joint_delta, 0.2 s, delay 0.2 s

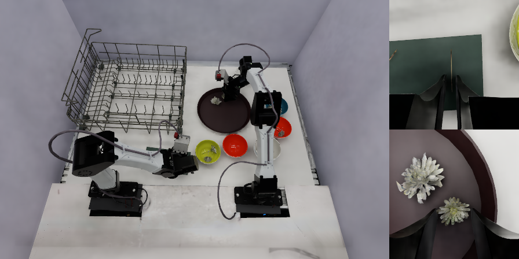R joints 5 148 130 -62 -37 -74, 513 -181 23, 8 62 -78, 99 -13 -1, 48. L joints -78 93 44 -24 -39 -62, 139 39 21, 66 -9 -75, -16 -99 -2, 13. Camera -199 -21 976, 47 0 -88, 4 -100 2

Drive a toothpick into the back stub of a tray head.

R500502500500500500494 L500507503500500501487
